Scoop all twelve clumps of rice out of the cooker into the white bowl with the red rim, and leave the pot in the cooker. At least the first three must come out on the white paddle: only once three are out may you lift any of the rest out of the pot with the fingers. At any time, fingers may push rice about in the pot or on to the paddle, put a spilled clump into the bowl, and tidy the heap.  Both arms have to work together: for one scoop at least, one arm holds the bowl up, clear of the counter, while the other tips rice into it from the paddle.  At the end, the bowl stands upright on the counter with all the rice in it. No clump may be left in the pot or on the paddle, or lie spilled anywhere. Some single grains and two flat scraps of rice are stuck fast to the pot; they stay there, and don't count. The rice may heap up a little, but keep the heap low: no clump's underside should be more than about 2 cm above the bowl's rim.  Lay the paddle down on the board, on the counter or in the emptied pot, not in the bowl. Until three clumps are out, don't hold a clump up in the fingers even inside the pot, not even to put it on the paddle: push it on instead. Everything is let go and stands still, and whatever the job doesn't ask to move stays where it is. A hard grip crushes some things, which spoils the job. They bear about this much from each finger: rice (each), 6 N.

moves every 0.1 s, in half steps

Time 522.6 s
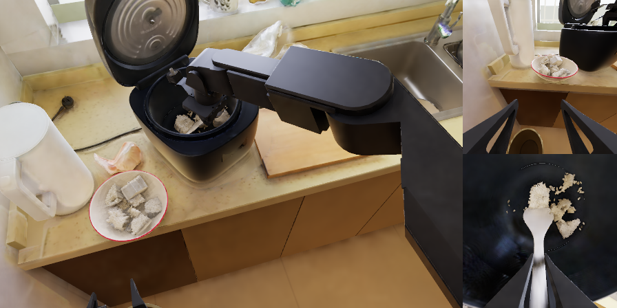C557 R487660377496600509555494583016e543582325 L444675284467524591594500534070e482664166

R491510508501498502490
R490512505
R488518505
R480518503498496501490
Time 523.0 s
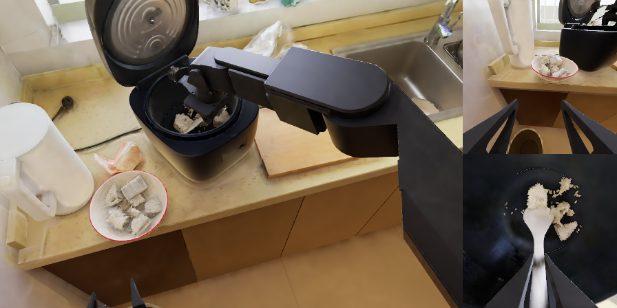C557 R487661380494599510554495584016e542583325 L444675284467524591594500534070e482664166

R482518503
R486518504498500506490
R490518505499498510490
R491524504502498515490
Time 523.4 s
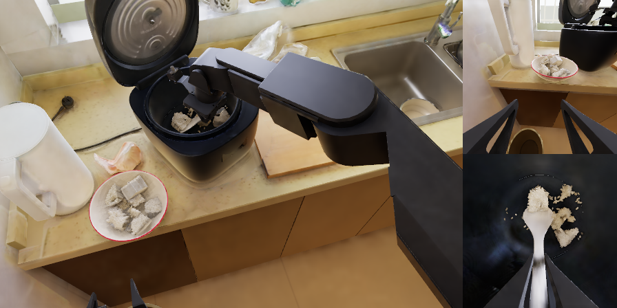C557 R485663382489599510553497585016e540586324 L444675284467524591594500534070e482664166

R492526500504498516490
R500526500502498509490
R496524499500498506490e508524502
R488526497502498507490e508526502
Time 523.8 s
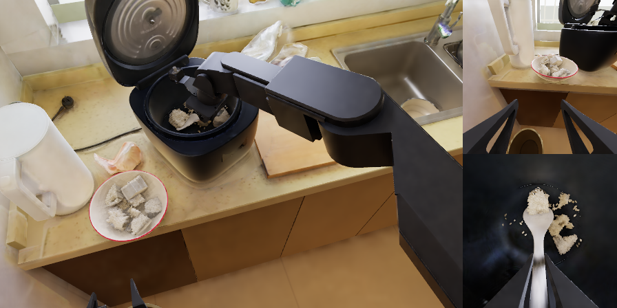C557 R484665384481597514551497586016e543588325 L444675284467524591594500534070e482664166

R486528492501500513490
R500500500500500500490
R500500500500500500490
R493498504
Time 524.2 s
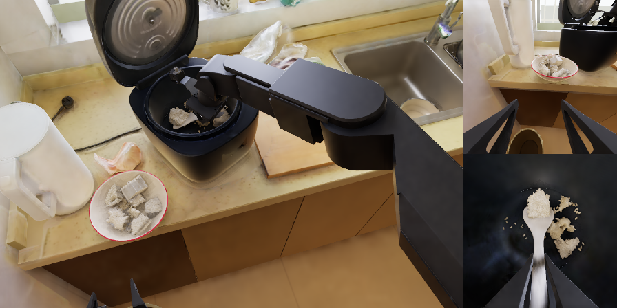C557 R483666384478596515552498586016e544590325 L444675284467524591594500534070e482664166

R494504498
hold
R497502497
R497496497
R498492499
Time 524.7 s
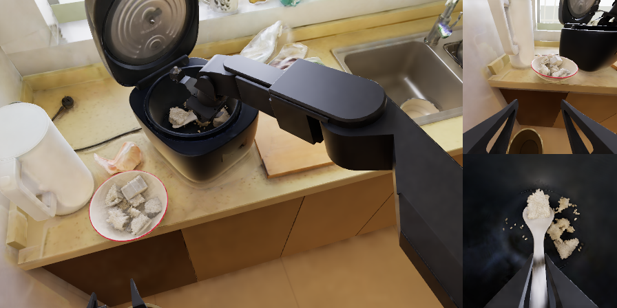C557 R483666384478596516552498585016e544590325 L444675284467524591594500534070e482664166

R499494498
R498494499
R500494500
R499494502
R499494502
R499494502
R499494502
R499494502
R499494502
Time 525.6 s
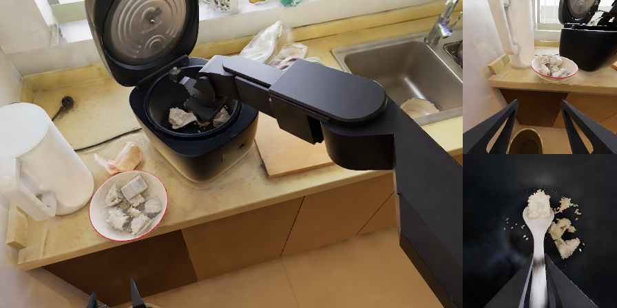C557 R483666384478596515552498586016e544589325 L444675284467524591594500534070e482664166

R499494502
R499496502
R499496502
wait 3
R497496503502500501490
R494492505505500504490
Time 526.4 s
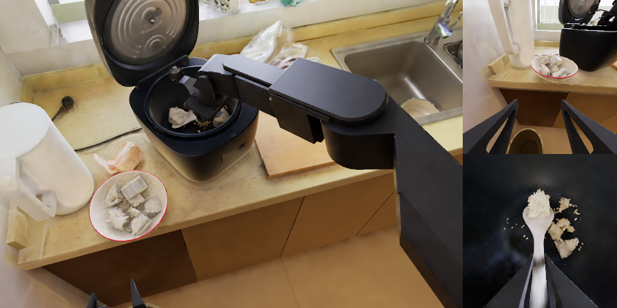C557 R482665384477596516552498585016e545589326 L444675284467524591594500534070e482664166

R491492504507500506490
R494490500508498507490
R497498497510498507490
R498502491508496509490
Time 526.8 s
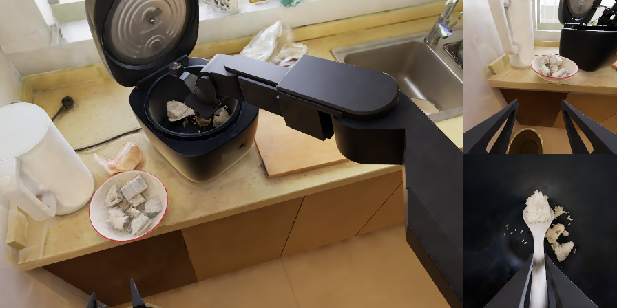C557 R481663386473594522553495585016e548587327 L444675284467524591594500534070e482664166

R499504489508496509490
R499502489510498509490
R499498489504496507490
R499494489498496506490
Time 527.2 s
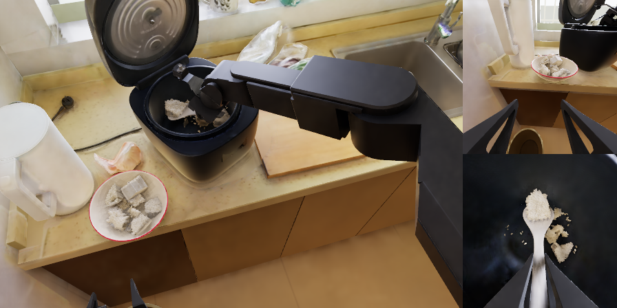C557 R482663385467590527552494585016e554587328 L444675284467524591594500534070e482664166

R499490498498498508490
R498486499497498510490
R500486500497500510490
R501486498499500510490
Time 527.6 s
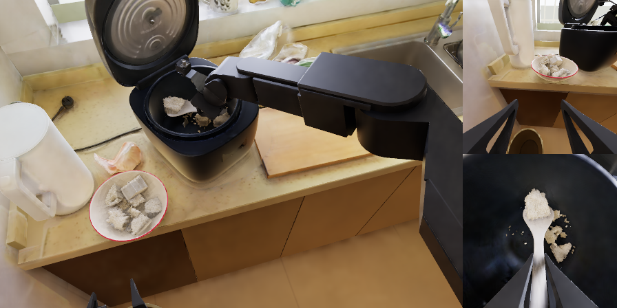C557 R483661385463589527552496585016e557586329 L444675284467524591594500534070e482664166

R498488493500500508490
R498490493502500509490
R494486492500498506490
R496484493499498504490
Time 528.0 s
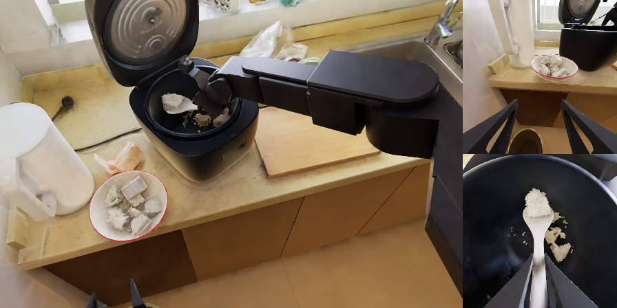C557 R483658385459587528552498585016e560585330 L444675284467524591594500534070e482664166

R495488496
R495494496
R497500497
R497502495e506510502
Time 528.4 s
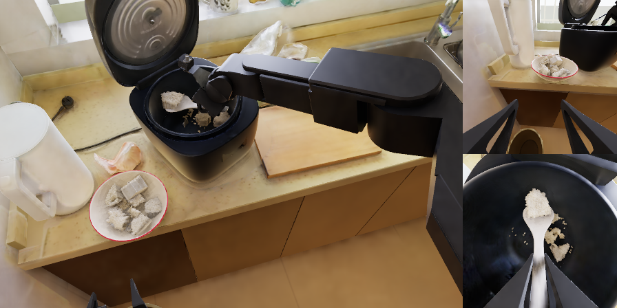C557 R483657385458586528552497586016e561584330 L444675284467524591594500534070e482664166

R497502495
R497506495
R500512494
R500512494
R500512494
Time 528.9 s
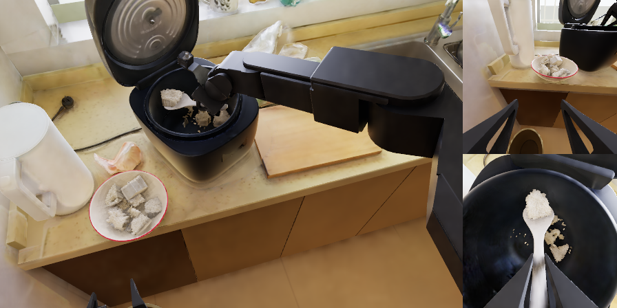C557 R482655385457586528552498585016e561584330 L444675284467524591594500534070e482664166

R499510496
R499504498
hold
hold
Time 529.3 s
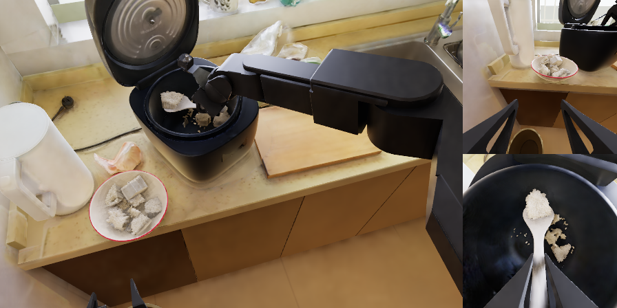C557 R482656385457586527552499585016e562585330 L444675284467524591594500534070e482664166

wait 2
R501494498506500502490
R501490496510500503490
R503478490509498505490
R507470492510498507490
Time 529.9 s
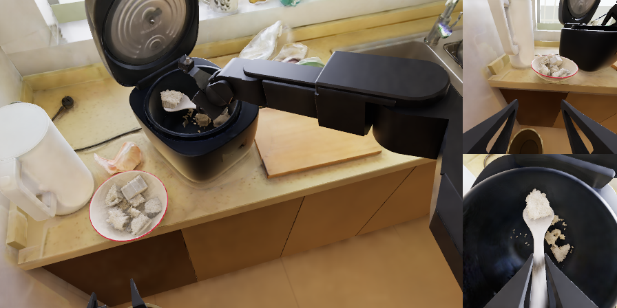C557 R483656384455584532553496585016e565585330 L444675284467524591594500534070e482664166

R510460495516498517490
R512450495520500525490
R513452491519498528490
R511460484518496530490
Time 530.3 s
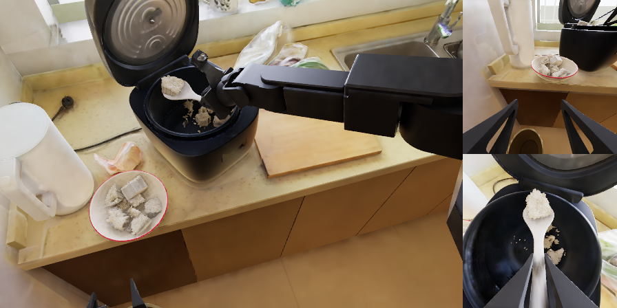C557 R485648384442569543555493584016e576585331 L444675284467524591594500534070e482664166

R511474482514498525490
R513488477510498517490
R500498450505494512490
R485494421502488507490e532522497
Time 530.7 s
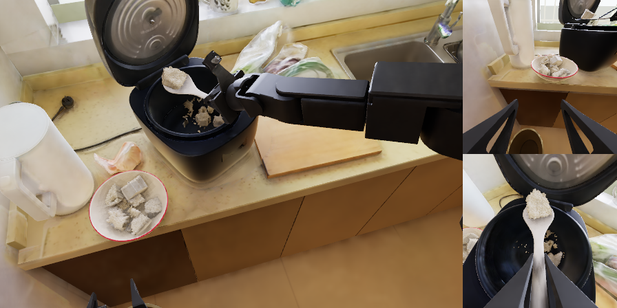C557 R486644380434558548555492583016e584587330 L444675284467524591594500534070e482664166

R469492391501484504490e524524497
R464498373498486506490
R463502362499484504490
R464502358497484503490
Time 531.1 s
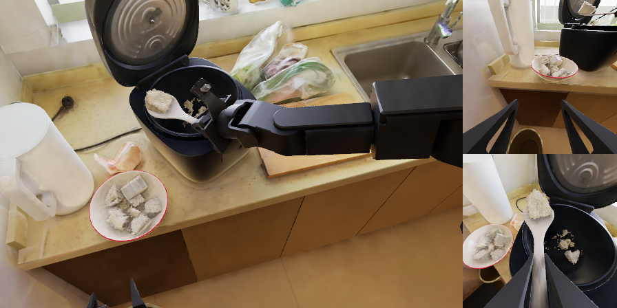C557 R481643359430555545550493586016e586591330 L444675284467524591594500534070e482664166

R463520360498484501490
R460536357496484499490e465552498
R456562358495484496490e451568496
R457572367492488498490
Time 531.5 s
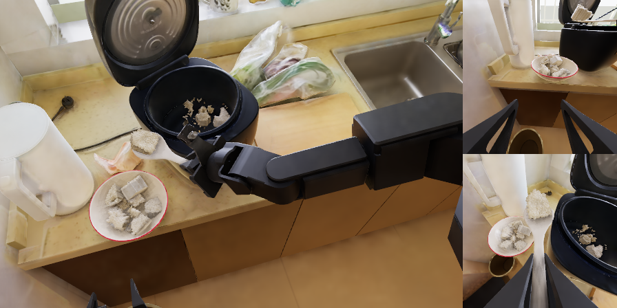C557 R476650337429556542546493588016e580600329 L444675284467524591594500534070e482664166

R465572384495490496490
R466572388495490496490
R470578389493490494490
R469578391494490492490
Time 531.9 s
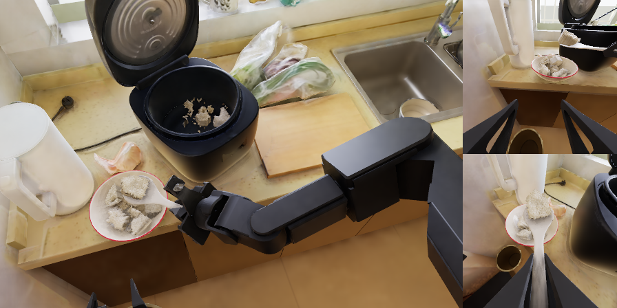C557 R471664319429559539544493590016e569610327 L444675284467524591594500534070e482664166

R475568420488488476490e440532485
R483560451482488461490e443496494
R483514493481496459490
R481480509477500458490
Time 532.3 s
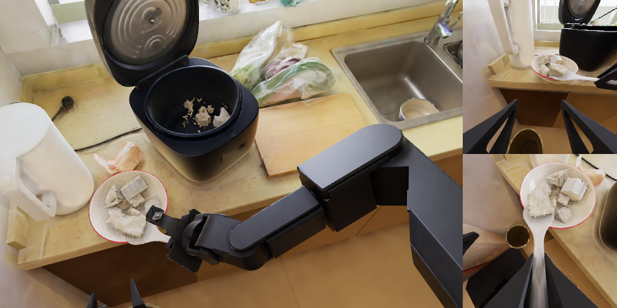C557 R470675308444579524537498593017e560613325 L444675284467524591594500534070e482664166

R466446515475504464490
R465452506472510467490
R457452504467514472490
R452454507464516473490
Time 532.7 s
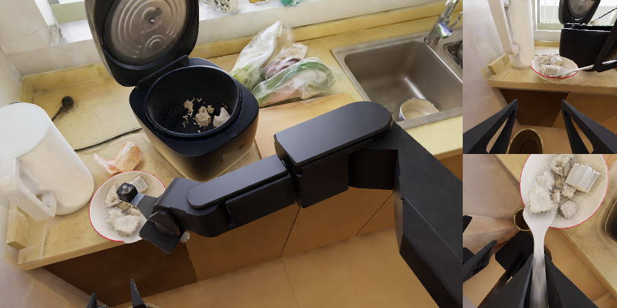C557 R465666308472596501544512589017e549600326 L444675284467524591594500534070e482664166

R452460513462524479490
R452466515463530483490e451498484
R455468518465536486490e455504483
R456474514462540487490
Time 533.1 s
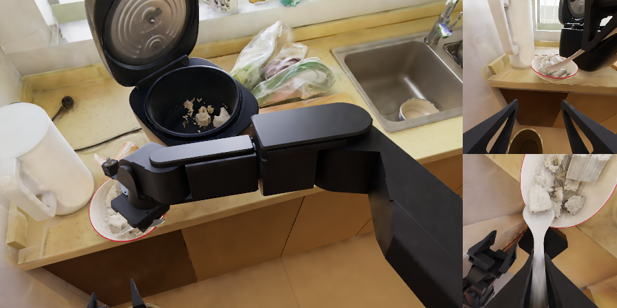C557 R458659310483596479563527572017e541597323 L444675284467524591594500534070e482664166

R470444510480524490490
R482408511497512495490
R490370514513498499490
R490352512522492502490e492368498
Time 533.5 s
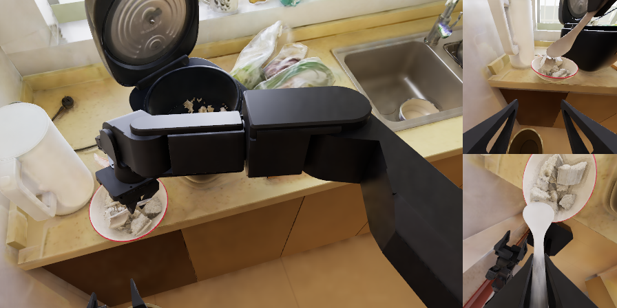C557 R456642313485596477571526565017e538587323 L444675284467524591594500534070e482664166

R510370522523488500490e509368498
R532392547528488498490
R560432580524494497490
R576460605522496496490
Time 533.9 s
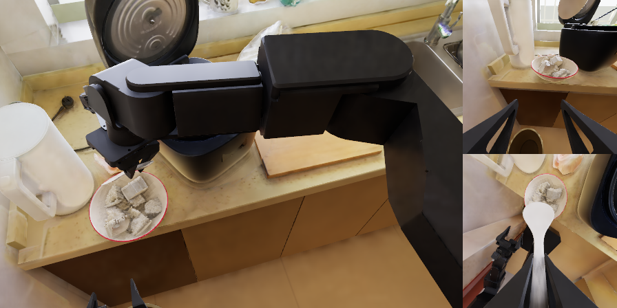C557 R462624322486599491565516574017e544568324 L444675284467524591594500534070e482664166

R584476614523498494490e572438509
R579474608522498496490e566436502
R578464610522496496490
R579468615522498496490
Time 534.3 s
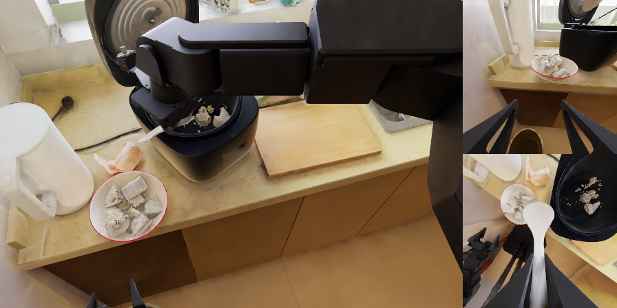C557 R476620342488599504561505579017e556559325 L444675284467524591594500534070e482664166

R554484574513504498490
R524488532505506497490
R503490505e496482493
R498490501
